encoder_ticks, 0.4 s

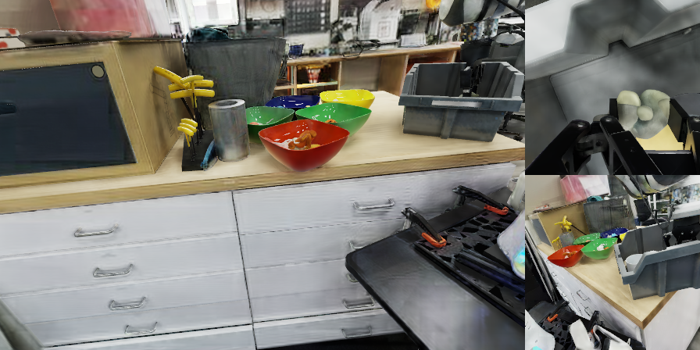R joints -24 16 -19 -115 -3 128 -55, 418 -405 81, -13 -6 -99, -24 97 -3, 49. Camera -96 574 309, 82 -33 -48, -41 -91 -8
1777,2233,1835,738,2015,3505,1424,49

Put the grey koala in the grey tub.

1762,2256,1842,731,2024,3541,1375,8
